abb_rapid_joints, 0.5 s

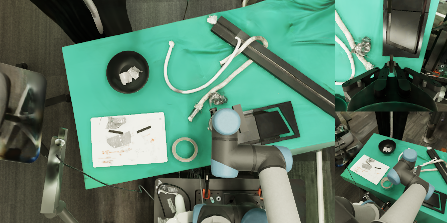R joints -180 -101 139 -128 -93 72, 326 124 79, 0 -5 -100, -95 -32 1, 9. Camera 260 294 1218, 10 1 -99, 4 -100 -1
MoveAbsJ [-179.6,-101.2,139.1,-127.8,-92.8,72.0], vmax, fine, tool0;
g_MoveTo 9.4;

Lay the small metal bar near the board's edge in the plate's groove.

MoveAbsJ [-208.5,-109.5,143.7,-125.5,-92.6,44.9], vmax, fine, tool0;
g_MoveTo 0.0;
